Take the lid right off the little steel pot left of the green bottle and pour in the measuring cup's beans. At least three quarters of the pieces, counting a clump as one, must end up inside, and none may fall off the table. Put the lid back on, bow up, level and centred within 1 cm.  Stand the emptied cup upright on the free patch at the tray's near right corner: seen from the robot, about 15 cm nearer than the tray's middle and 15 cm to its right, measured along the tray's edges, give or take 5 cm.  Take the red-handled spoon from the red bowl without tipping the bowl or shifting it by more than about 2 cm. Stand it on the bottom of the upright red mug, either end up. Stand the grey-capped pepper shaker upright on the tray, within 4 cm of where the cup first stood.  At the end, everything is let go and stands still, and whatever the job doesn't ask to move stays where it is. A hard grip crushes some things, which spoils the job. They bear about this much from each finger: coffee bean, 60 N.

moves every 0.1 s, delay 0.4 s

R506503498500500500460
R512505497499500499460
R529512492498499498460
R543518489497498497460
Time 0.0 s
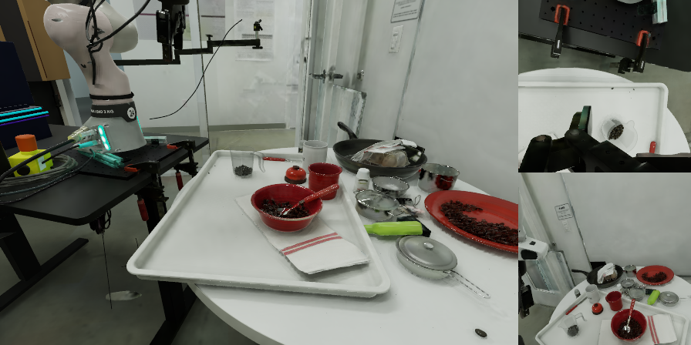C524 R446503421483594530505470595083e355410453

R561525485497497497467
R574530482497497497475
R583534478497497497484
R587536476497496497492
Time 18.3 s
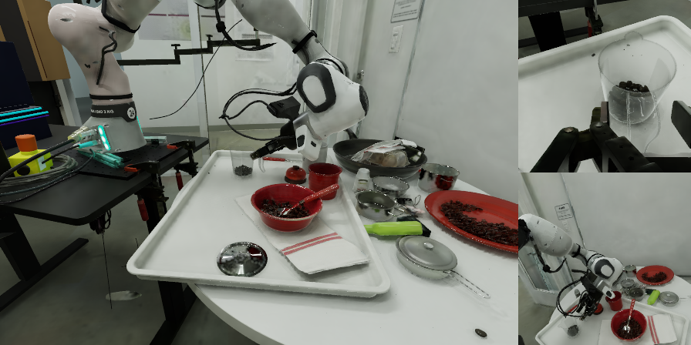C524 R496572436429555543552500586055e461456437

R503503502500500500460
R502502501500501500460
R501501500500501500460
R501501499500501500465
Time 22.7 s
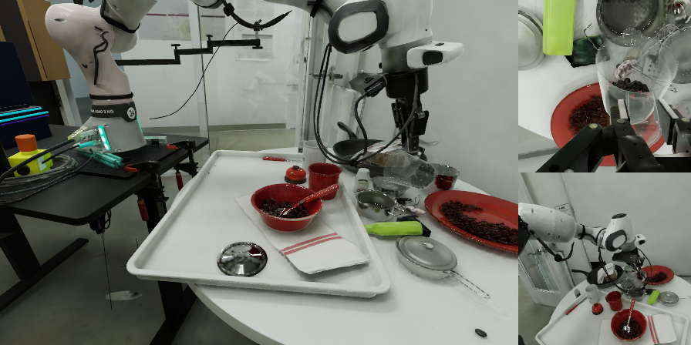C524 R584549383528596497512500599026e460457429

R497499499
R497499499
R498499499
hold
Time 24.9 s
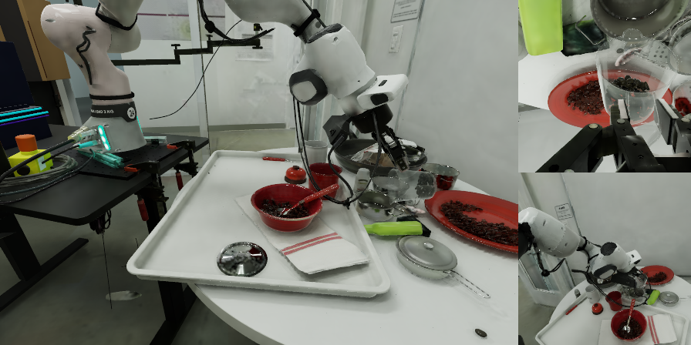C524 R582560384562578493513498599026e454453419

R489496505496499484490
R490495505496499484490
R492492506496499483490
R493490506497499484490
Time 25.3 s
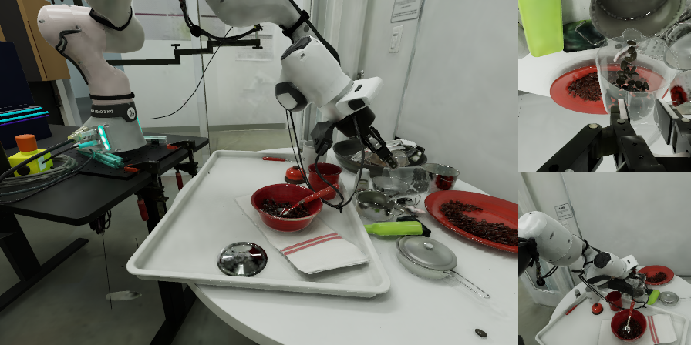C524 R577559385571569492513498599026e448454406

R495487506497500485490
R498485505497500488490
R501483504498500491490
R503481505498500493490
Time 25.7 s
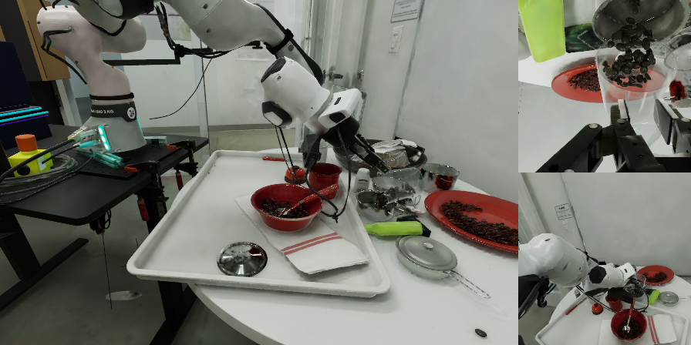C524 R573562385579560491512499599026e442464394

R504479504498499494490
R503479504497499495490
R503480503497499495490
R501485503498500496490
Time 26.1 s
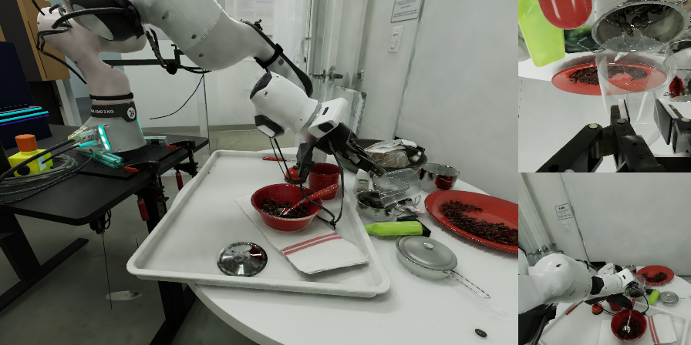C524 R571564385583554490513498599026e438471388

R499491502
R498497501
hold
hold
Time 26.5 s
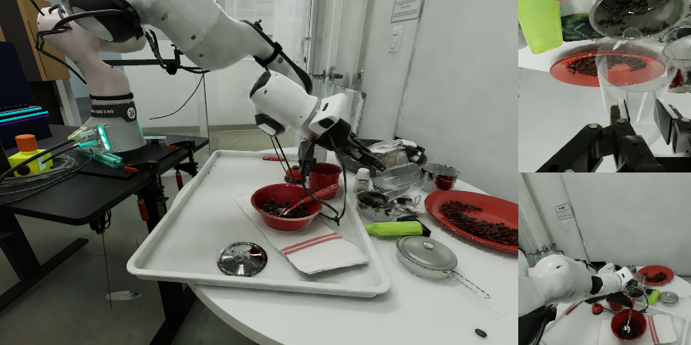C524 R572560386585551490512499599026e438471388

hold
hold
hold
R501493500
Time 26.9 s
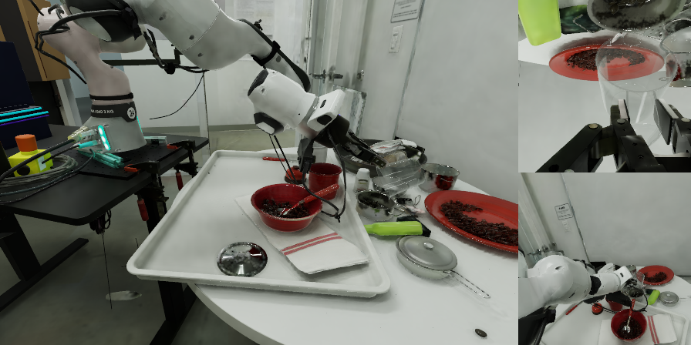C524 R572558386586550490512500599026e437471387

R501486500
R490476502501500507490
R479468504501500513490
R462461508502499523490
R449454513503498530490
R436452512502499535490
R433451506500501534490
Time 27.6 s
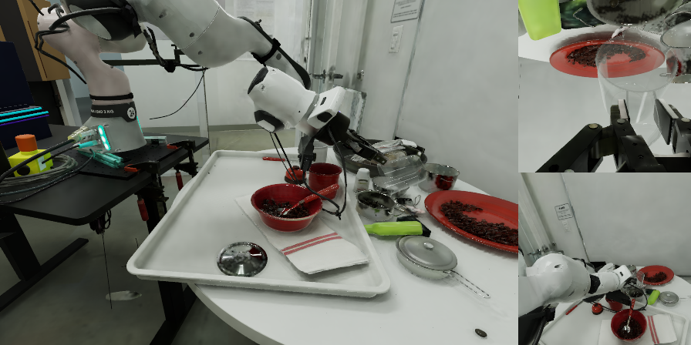C524 R572556386586550489513499599026e437467389

R446442497499504524490
R448436496500505522490
R456455501503505517490
R443472501504505523490
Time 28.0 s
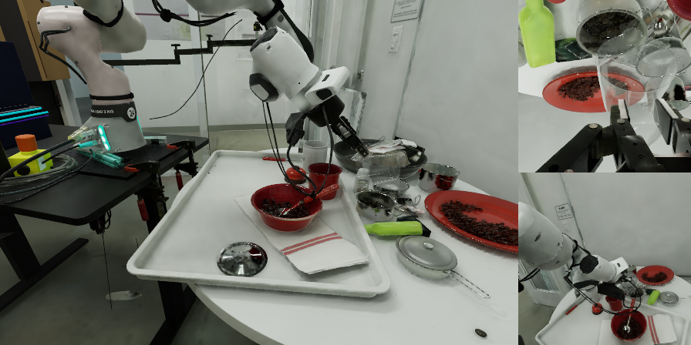C524 R560554392568573497508497600026e436443402

R435482500505505528490
R426485499505504532490
R423484497505504533490
R423484495505504533490
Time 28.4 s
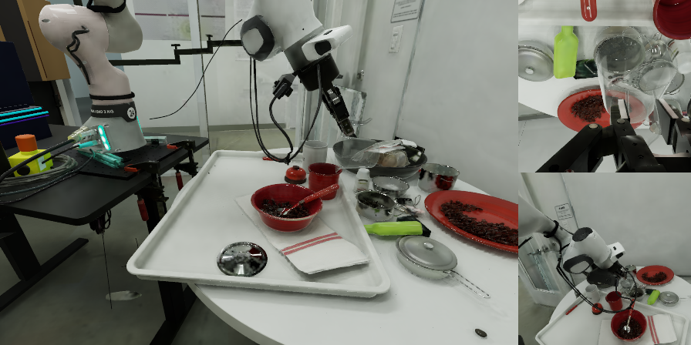C524 R548540390551586494508502600026e432422427

R424488493505504534490
R428491491504504534490
R434497488504504534490
R439502486503504535490
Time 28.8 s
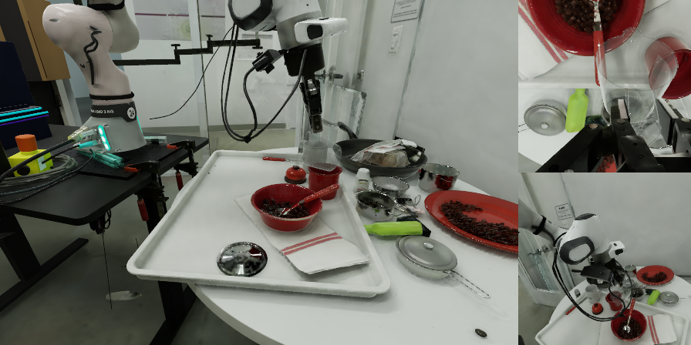C524 R528539388522598497508501600026e426416434

R445512482503503535490
R450520479503503536490
R456530475502503536490
R461537473502503536490
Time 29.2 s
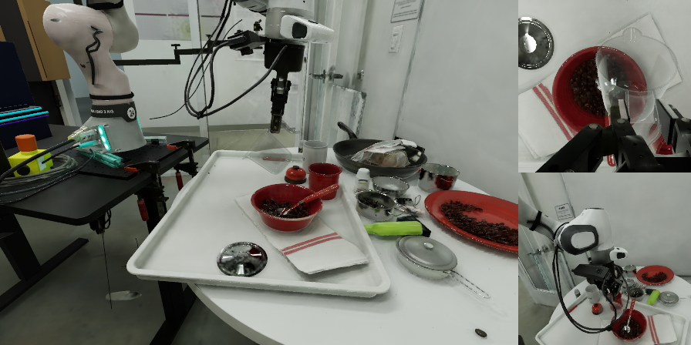C524 R504539385487599502509499600026e424415433

R467541471501503536490
R470543470502502536490
R477540472501502532490
R482536474501502528490
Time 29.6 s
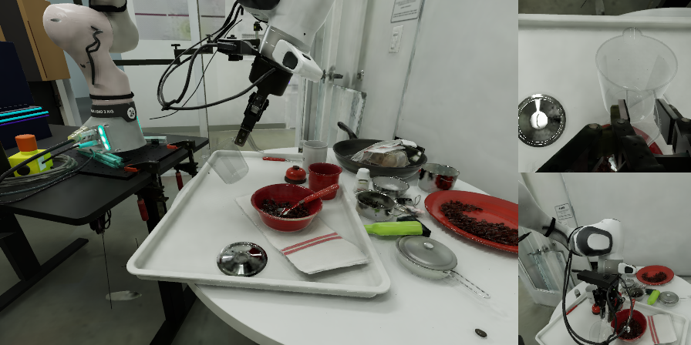C524 R486545380454589506510498600026e432421429

R491529479501501521490
R497522484500501515490
R503517489500501509490
R506513493500501506490
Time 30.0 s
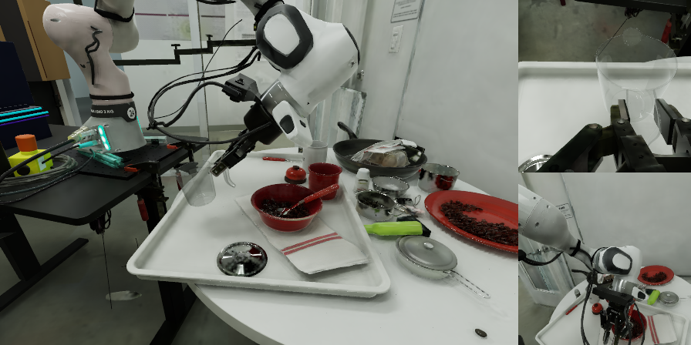C524 R473559373428569509511498599026e447438423

R507509495500501503490
R507508497
R507502498
R507499499
